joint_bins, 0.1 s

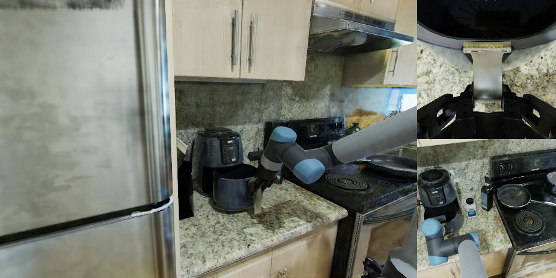R joints -174 -93 129 -150 -91 2, 473 178 124, 41 3 -91, 6 -100 0, 29. Camera -156 649 516, 90 -37 -22, -38 -93 0

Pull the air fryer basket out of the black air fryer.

128 120 135 129 128 128 0
